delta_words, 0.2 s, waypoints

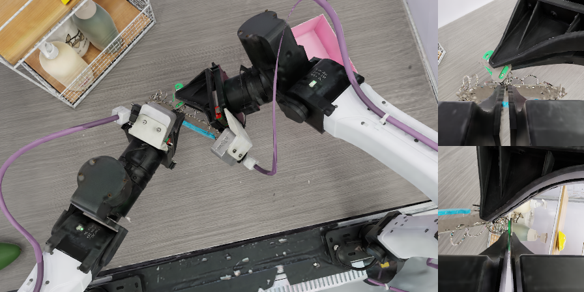R -64 536 183, -89 40 -23, -45 -88 18, 4. L -76 553 156, 47 22 85, 87 1 -49, 3. Camera 764, 0 98 18, 100 0 0

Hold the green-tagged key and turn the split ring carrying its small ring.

R left 3 down 2 away 2 tipnear 1 tipright 1 close 4 L left 1 up 1 near 6 tipnear 11 cw 7 tipleft 6 close 3
